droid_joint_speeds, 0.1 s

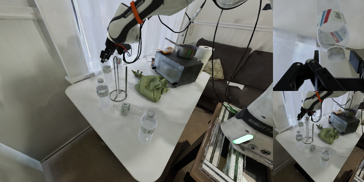R joints 5 45 10 -83 2 158 -18, 819 197 189, 45 23 -86, -44 90 1, 58. Camera 199 505 457, 53 -57 -63, -70 -72 6

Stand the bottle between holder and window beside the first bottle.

[0.00, 0.00, 0.00, 0.00, 0.00, 0.00, 0.00, 0.34]
